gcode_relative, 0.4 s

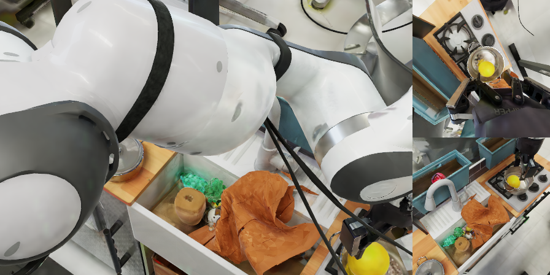R 644 -371 140, -1 -2 -100, -86 50 0, 70. Camera 179 -400 941, 47 35 -81, 60 -80 0

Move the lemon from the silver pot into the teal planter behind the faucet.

G91 G1 X2.3 Y-1.8 Z-5.3 A-0.1 B0.1 C0.3 S69.9
